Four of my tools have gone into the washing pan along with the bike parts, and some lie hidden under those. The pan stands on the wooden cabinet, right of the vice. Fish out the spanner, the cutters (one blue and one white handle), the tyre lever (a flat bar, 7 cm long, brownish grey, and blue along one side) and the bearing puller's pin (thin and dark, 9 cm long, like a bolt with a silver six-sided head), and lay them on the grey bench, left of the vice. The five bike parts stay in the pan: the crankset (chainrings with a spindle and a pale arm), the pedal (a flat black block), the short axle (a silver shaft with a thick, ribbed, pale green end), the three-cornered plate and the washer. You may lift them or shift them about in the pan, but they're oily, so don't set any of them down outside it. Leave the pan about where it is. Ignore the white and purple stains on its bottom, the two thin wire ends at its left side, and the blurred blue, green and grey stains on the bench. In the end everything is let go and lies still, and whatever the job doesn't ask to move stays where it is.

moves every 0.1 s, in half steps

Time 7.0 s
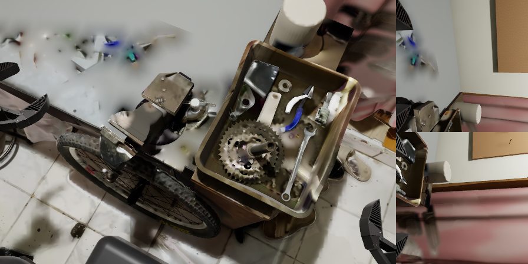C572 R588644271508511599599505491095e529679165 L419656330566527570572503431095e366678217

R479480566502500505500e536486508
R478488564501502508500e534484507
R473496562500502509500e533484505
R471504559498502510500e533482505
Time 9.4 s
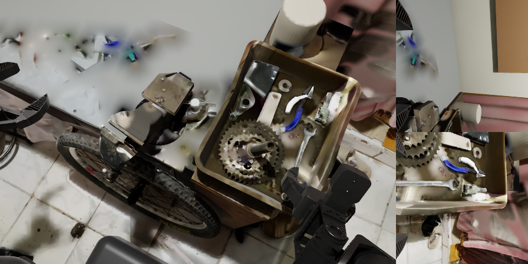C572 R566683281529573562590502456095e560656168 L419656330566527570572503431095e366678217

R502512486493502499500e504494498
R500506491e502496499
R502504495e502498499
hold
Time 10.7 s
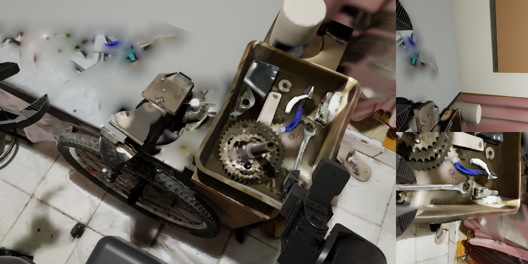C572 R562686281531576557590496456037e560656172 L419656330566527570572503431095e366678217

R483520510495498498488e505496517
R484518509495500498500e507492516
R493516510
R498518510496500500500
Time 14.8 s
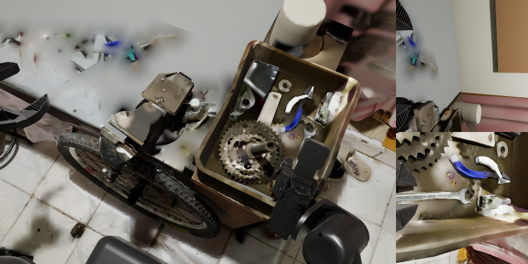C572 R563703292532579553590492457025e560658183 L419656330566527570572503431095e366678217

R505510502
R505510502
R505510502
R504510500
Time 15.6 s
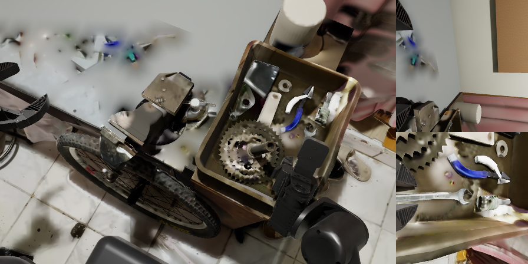C572 R563704294532578553590492457025e560658183 L419656330566527570572503431095e366678217

hold
R499502498500500500475
R499502498500500500475
R501502497500500500483
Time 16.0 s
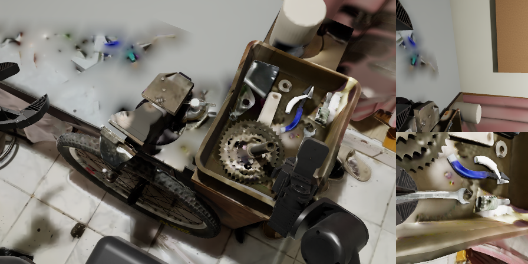C572 R563704294532578554590492457012e560658183 L419656330566527570572503431095e366678217

R501502497500500500489
R500502500500500500489
R500502500500500500489
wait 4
R500484500
R501466502
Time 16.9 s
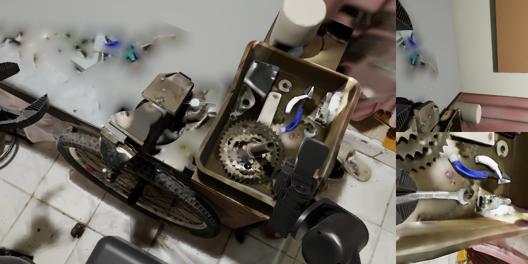C572 R563704293532579553590492457012e560657183 L419656330566527570572503431095e366678217

R500438509500492500490
R498418516502484499490
R502424519504476498490
R498440516504468498490
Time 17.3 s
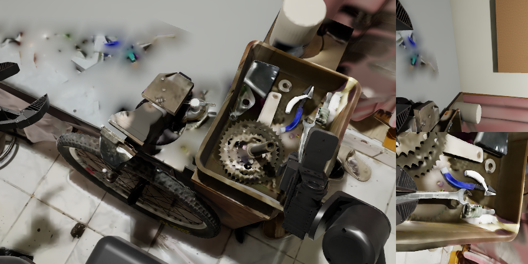C572 R561692295523579557595493471012e564652186 L419656330566527570572503431095e366678217

R497450512504464498490
R496450515504464498490
R494450516501464497490
R491450515502464499490
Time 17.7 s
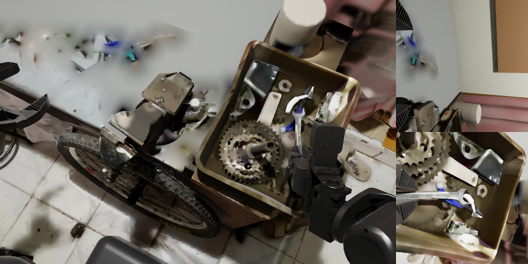C572 R559684297507579561600493497012e568644188 L419656330566527570572503431095e366678217

R489452516504464498490e525442502
R487454515504464498490e526438499
R483454516501464497490
R479456518501464497490
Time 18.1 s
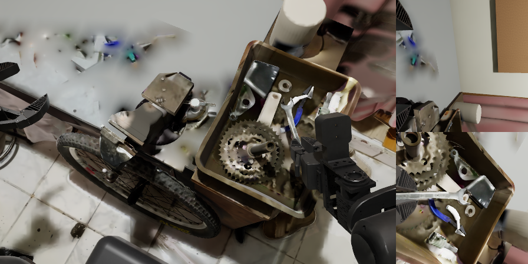C572 R557677299492579561598494520012e572635188 L419656330566527570572503431095e366678217

R478458519502462499490
R479458518504462498490
R479460516502464499490
R479462516502464499490
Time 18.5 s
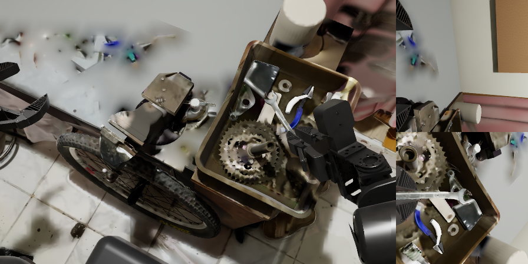C572 R551669303474578556587494549012e574627191 L419656330566527570572503431095e366678217

R479462518502464499490
R479464518502464499490
R478462520502464499490
R478464519502462499490
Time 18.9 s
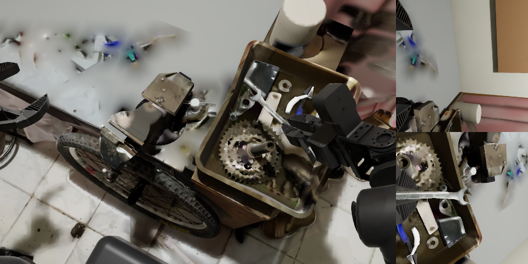C572 R547663306460578547571494570012e574622195 L419656330566527570572503431095e366678217

R475458522502462499490
R471452524502464499490
R481466517502480499490
R497484508
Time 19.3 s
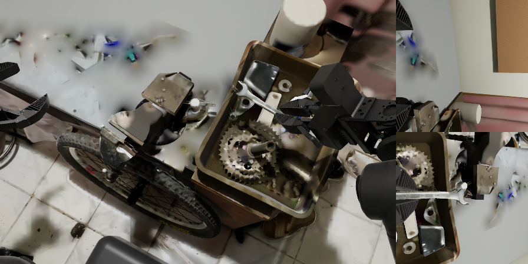C572 R542657309452578539556493583012e573620202 L419656330566527570572503431095e366678217

R501496502
R499494503
R499494503
R499494503
R498494501
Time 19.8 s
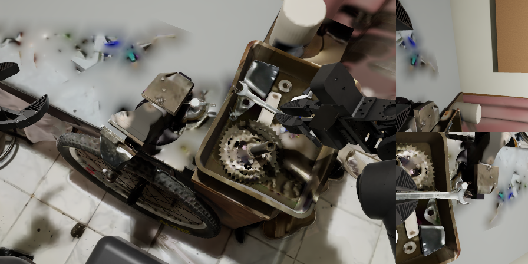C572 R543657309452578539556493582012e573620202 L419656330566527570572503431095e366678217

hold
hold
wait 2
L517496499501504502500
L537492499499508503500
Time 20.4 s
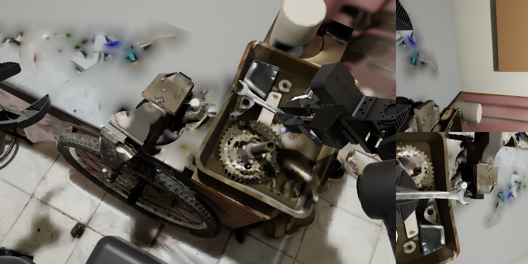C572 R543656309452578539556493583012e573620202 L421656330567528569571503430095e365678219

L558488498499516507500
L569482498500522509500e458488582
L572480499500528511500e453480595
L565486499499530512500
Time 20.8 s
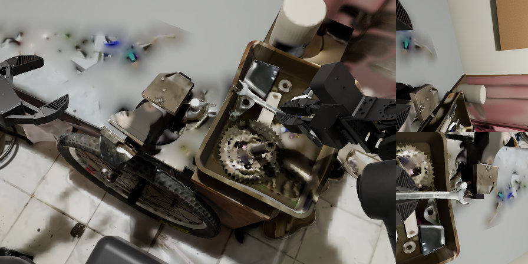C572 R543656309452578539556493583012e573620202 L434653329575534557559507419095e358676236

L570486500499530512493
L570484500499530512493
L570484500500530511486e479454606
L569484498500530511489e480446603
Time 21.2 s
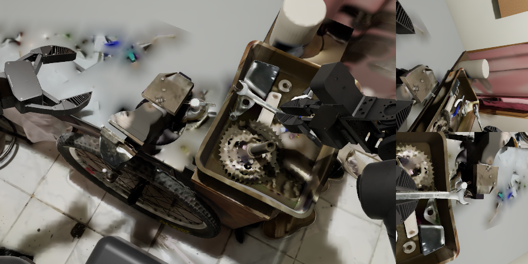C572 R543656309452578539556493583012e573620202 L449651328582540540539510409086e355669257

L568486500499530512485
L568484500499530512489
L567486499498530514485
L569484498499530513489
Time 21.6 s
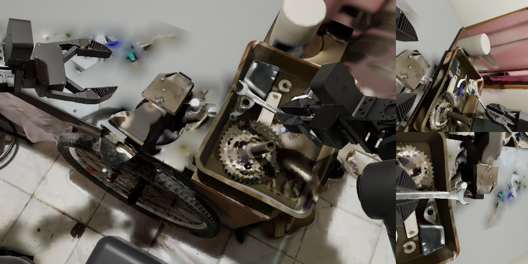C572 R543656309452578539556493583012e573620202 L462648328585548521518511402070e356657277

L568484500499528512485e516424585
L568484500499528512489e526426578
L567486503499528513485
L570484500499530512489
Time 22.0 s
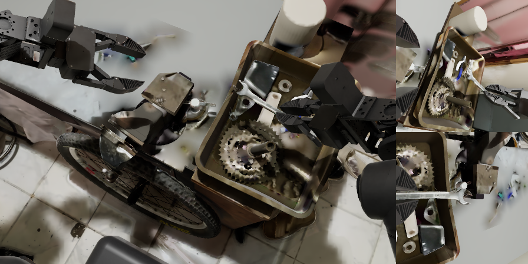C572 R543656309452578539556493583012e573620202 L476646327583556502497510401054e362644292

L568484500499530512485
L570484500499530512489
L570484500499530512485
L569486498499528513490
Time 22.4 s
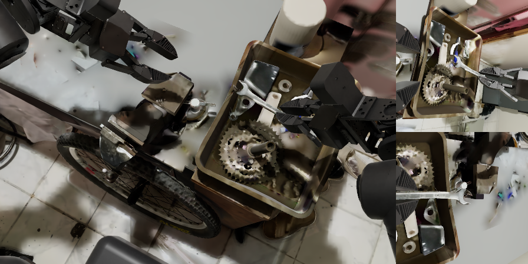C572 R543656309452578539556493583012e573620202 L489643326577562484474507404039e377635303

L569490498499528513492
L571490497499530512500
L569494498499528512500
L568496496499526512500
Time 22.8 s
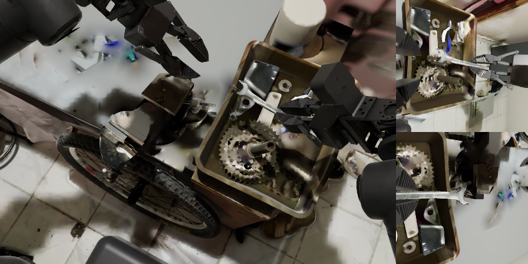C572 R543656309452578539556493583012e573620202 L502641325568567470456503410033e392627308

L567500494500522509500
L568504496500518509500
L566512491501510506500
L561514488
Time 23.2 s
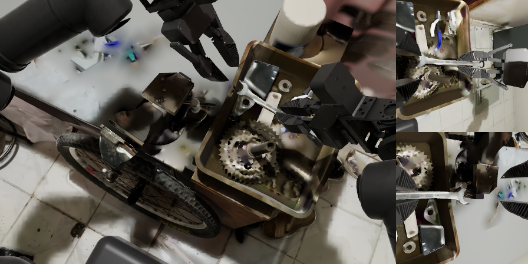C572 R543656309452578539556493583012e573620202 L515642323559571461445500417033e409622309

L539512494
L529516491
L525518491
L525522487
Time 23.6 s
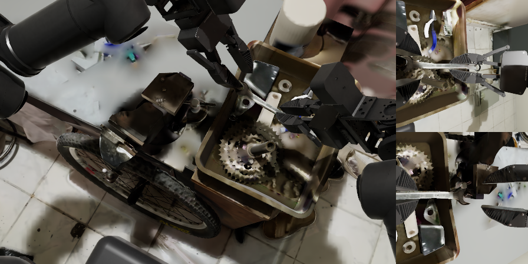C572 R543656309452578539556493583012e573620202 L523645321559571461445500417033e415622308

L518520492
L515516494
L513512494
L511512495
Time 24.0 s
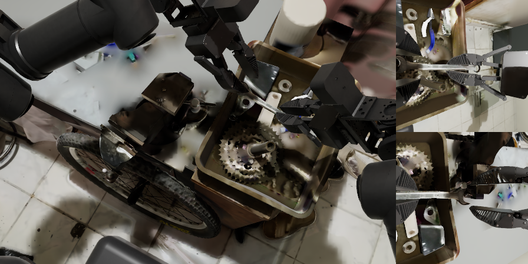C572 R543656309452578539556493583012e573620202 L526648320559571461445500417033e417623307

L511510495
L509510496
L511510495
L507510497
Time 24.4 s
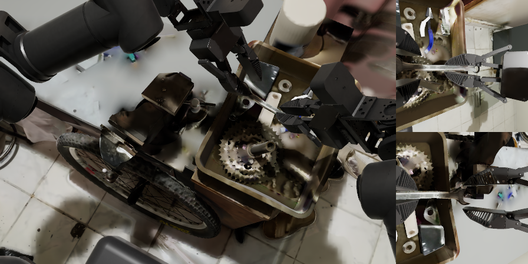C572 R543656309452578539556493583012e573620202 L528649319559571461445500417033e418624307

L504506498
hold
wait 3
L510514493
L518524487500502500500
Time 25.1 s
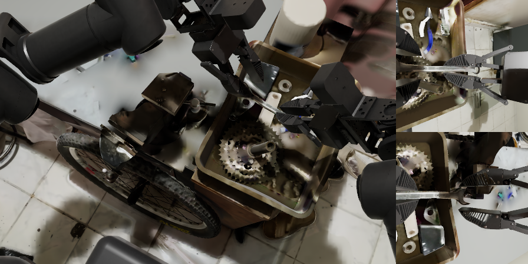C572 R543656309452578539556493583012e573620202 L529651318559571461445500417033e419625306

L519528483
L515522489
L512516492
L508512494
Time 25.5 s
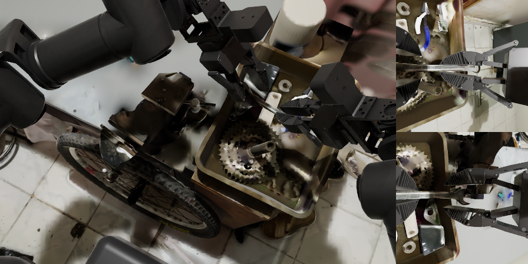C572 R543656309452578539556493583012e573620202 L532655316559571461444500417033e421627305

L507510495
L507510495500502500500
L508510494
L507512495
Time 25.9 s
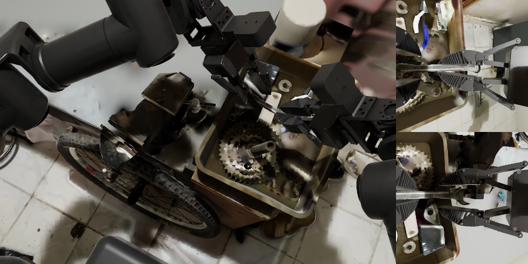C572 R543656309452578539556493583012e573620202 L533657315558571460443500418033e422627305

L505508496
L501506497500500500467e497492503
L502502499500500500467e497490503
L498500505500500500476
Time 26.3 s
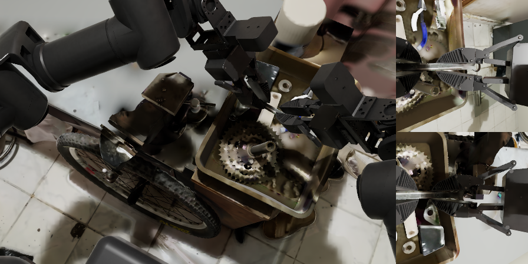C572 R543656309452578539556493583012e573620202 L534658314558571460443500418012e422627305

L498498505500500500489
L497498503500500500489
L499498503500498500489
hold
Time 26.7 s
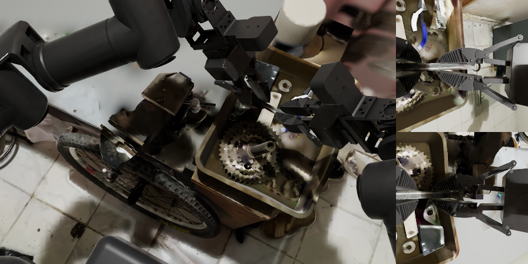C572 R542656309452578539556493583012e573620202 L534658314558571460443500418012e422627305

hold
hold
hold
R502502499500500500517
R502502499500500500517
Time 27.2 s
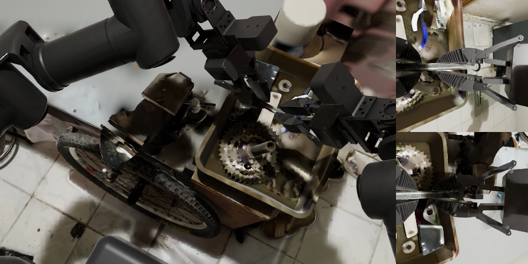C572 R542656309452578539556493583012e573620202 L534658314558571460443500418012e422627305

R502502499500500500515
R500500500500500500506 L502498495
L502498495
L501500497
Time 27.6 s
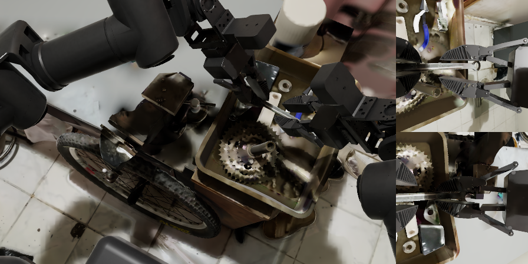C572 R543656309452578540556493583027e573620202 L534658315558571460444500417012e422627305

L501500497
hold
R503486497500500500518
R508472494500500500518
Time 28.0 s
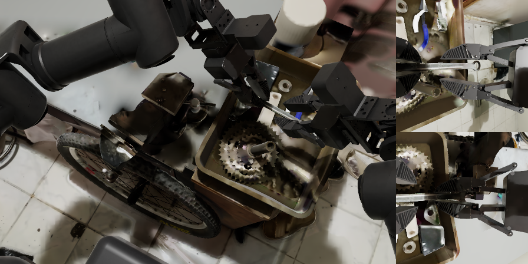C572 R543656309452578539556493583031e573619202 L534658315559571460444500417012e422627305

R517450490500500500530
R520438487500500500522
R516458493502502499514
R506484499502502499505
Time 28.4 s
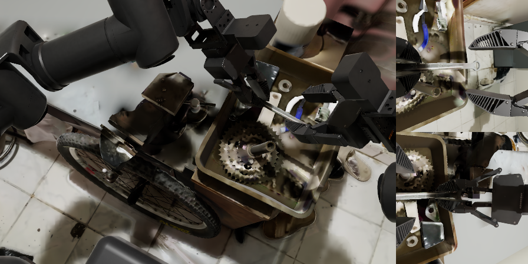C572 R546646307452578539556493583060e573615200 L534658315558571460444500417012e422627305

hold
hold
hold
L482500504
L462500508
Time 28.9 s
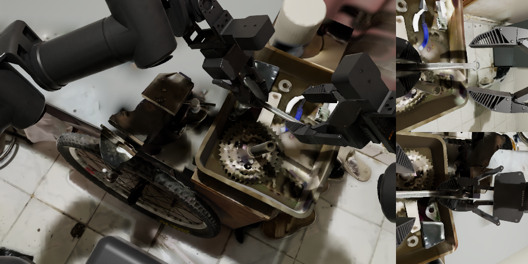C572 R546646306452578539556493583061e573615200 L532657315558571460443500418012e420627305

L442502517
L433504517
L427504519
L427504517
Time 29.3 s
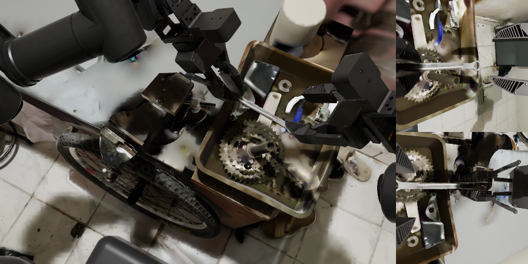C572 R546646306452578539556493582061e573615200 L518658318558571460444500417012e408629308

L429504518
L430504516
L429502516
L429502516
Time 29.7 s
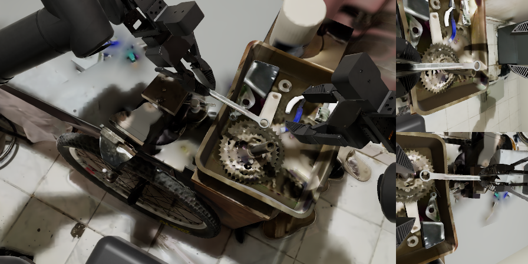C572 R546646306452578539556493582061e573615200 L504658322558571460443500418012e395630308

L429502518500498500490
L429504516500496500490
L429504516e442514487
L429504516500496500490e445512485
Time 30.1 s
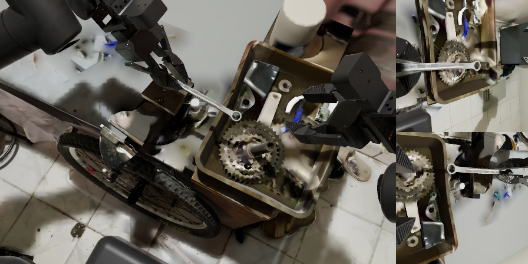C572 R546646306452578539556493582061e573615200 L490659325559571461445500416012e383631306

L429504518
L429504518500496500490
L429504518
L429504516498496501490
